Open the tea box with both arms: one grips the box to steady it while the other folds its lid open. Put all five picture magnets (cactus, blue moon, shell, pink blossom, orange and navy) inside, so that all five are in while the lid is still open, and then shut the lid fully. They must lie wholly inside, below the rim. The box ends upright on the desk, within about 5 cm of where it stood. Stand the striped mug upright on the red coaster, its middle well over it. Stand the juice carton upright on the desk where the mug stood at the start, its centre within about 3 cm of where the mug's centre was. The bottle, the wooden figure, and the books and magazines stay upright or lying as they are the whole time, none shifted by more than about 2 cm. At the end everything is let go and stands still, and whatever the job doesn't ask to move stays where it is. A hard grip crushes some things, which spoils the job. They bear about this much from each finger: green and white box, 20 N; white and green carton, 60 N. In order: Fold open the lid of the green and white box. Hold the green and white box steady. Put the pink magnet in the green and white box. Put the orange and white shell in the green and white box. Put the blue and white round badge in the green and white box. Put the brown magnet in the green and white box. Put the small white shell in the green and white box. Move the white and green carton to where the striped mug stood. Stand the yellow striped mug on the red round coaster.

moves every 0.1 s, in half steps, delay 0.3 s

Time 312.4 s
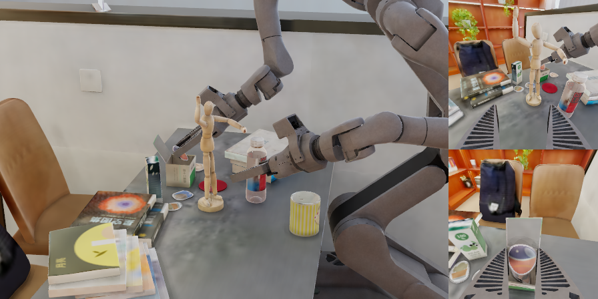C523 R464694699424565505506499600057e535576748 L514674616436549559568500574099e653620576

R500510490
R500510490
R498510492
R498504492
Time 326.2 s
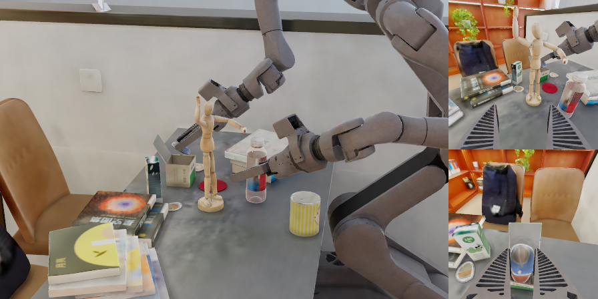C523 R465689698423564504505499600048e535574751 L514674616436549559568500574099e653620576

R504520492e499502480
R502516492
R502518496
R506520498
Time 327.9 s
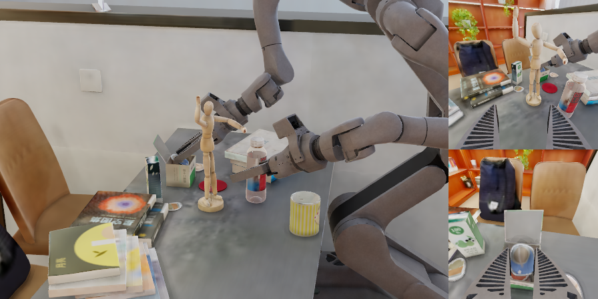C523 R465699699423564505505499600048e534581747 L514674616436549559568500574099e653620576

hold
R500500498500500500514
R500500500500500500506
hold
hold
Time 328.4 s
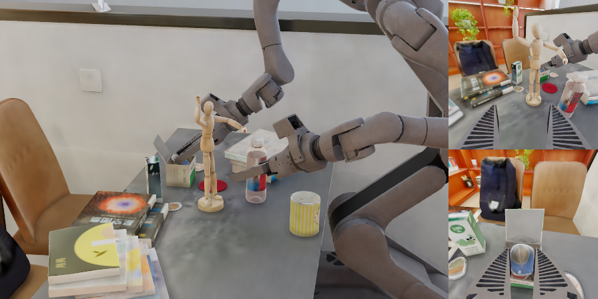C523 R465699698423564504505499600050e534581747 L514674616436549559568500574099e653620576

hold
hold
hold
R500482500
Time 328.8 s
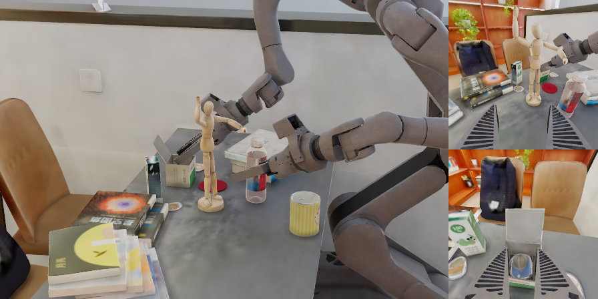C523 R465700698423564504505499600055e534581747 L514674616436549559568500574099e653620576

R500462500
R498466500
R496484504
R498496506
R498496506
R498496504
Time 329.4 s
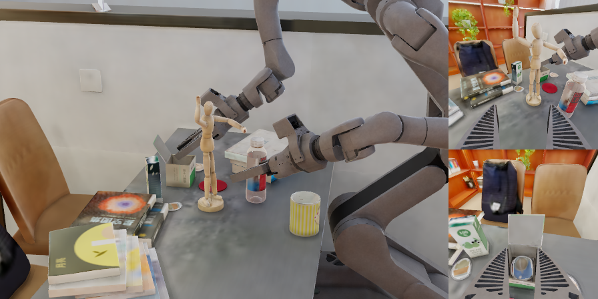C523 R465695698423564504504500600055e535578748 L514674616436549559568500574099e653620576

R498498504
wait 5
R499490482494488500465
R496482462490478502465
R496480454490470504484
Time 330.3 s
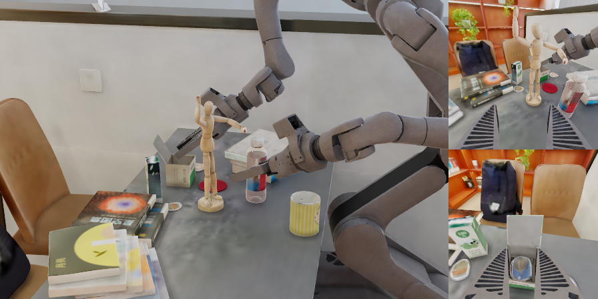C523 R465695698423564504505499600055e535577749 L514674616436549559568500574099e653620576

R498484448490466504500
R500490450494464502500
R502496452496462502500
R504502454498462502500
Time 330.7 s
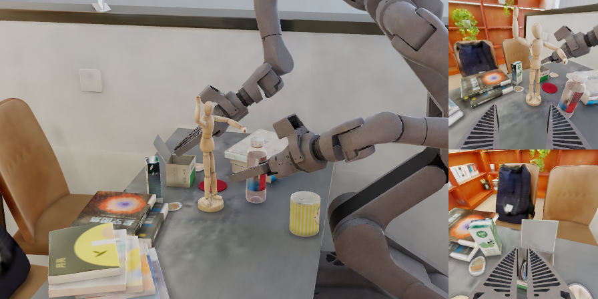C523 R465692690423562488489506599018e535574752 L514674616436549559568500574099e653620576

R504508456502464500500
R504512458504462500500e503504526
R504514460504462502500e503510528
R505524468504466500500
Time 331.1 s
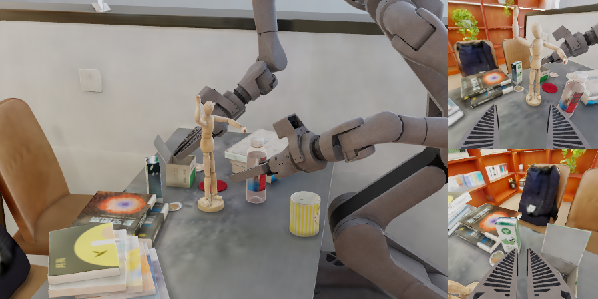C523 R465692680429561466463508593019e536571757 L514674616436549559568500574099e653620576

R510532464506464498500
R510534464508462500500
R512536461510462500500e496530504
R508544460510462498500e496540500
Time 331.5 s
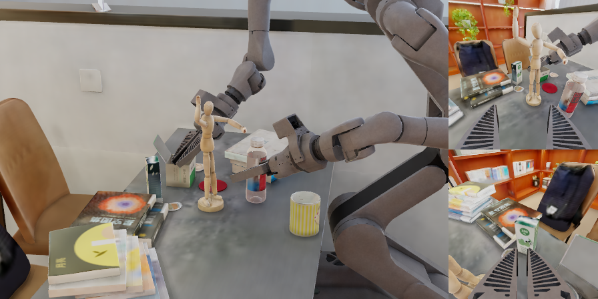C523 R466693671439562450441506580019e536572760 L514674616436549559568500574099e653620576

R502546462510466498500
R505534476508480500500
R505534480508490498500
R503538482508492494500e498536490
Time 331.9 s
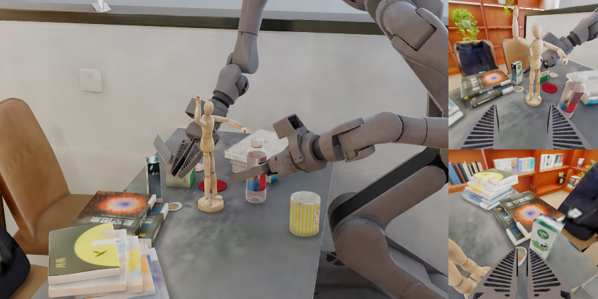C523 R466699663453565440422501563019e536577759 L514674616436549559568500574099e653620576

R501534478506494494500e498538492
R502534490506496496500
R506528490506496496500
R507522486504496496500
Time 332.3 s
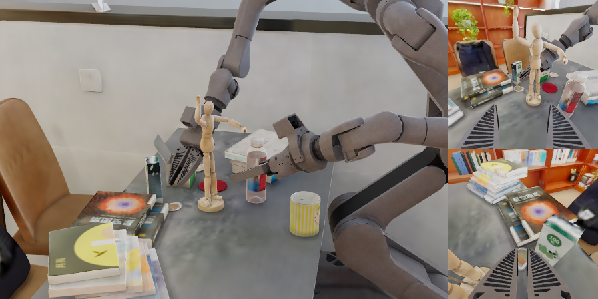C523 R464704658459569440418500557019e535581755 L514674616436549559568500574099e653620576

R505518488
R508518490502498498500
R508518490
R508518490502496496500
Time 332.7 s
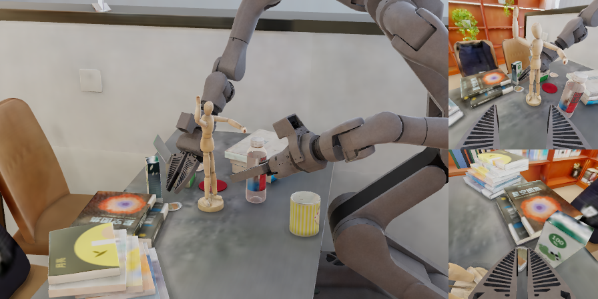C523 R463708657461571442417499555019e535585753 L514674616436549559568500574099e653620576

R508516490
R508512492
R512510493
R512508495
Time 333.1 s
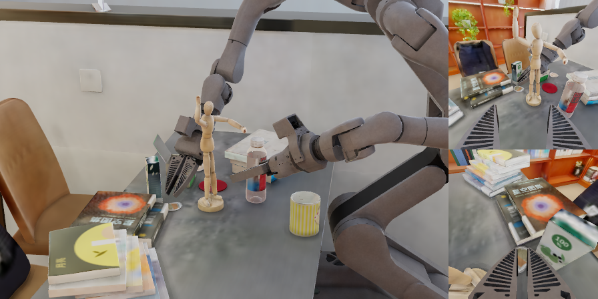C523 R462710656462573443416499555019e535587751 L514674616436549559568500574099e653620576

R510506496
R510506496
R510506496
R508506498
R506504498
hold
